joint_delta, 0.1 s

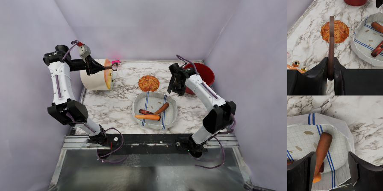R joints 26 97 90 -67 14 39, 315 -172 165, 32 -10 -94, -27 -96 1, 56. L joints 24 95 109 -83 75 69, 344 288 354, 47 -84 -26, -88 -48 -2, 10. Camera -110 16 853, 49 3 -87, 7 -100 0

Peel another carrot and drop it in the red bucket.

R565507426496527762501 L500500500500500500490
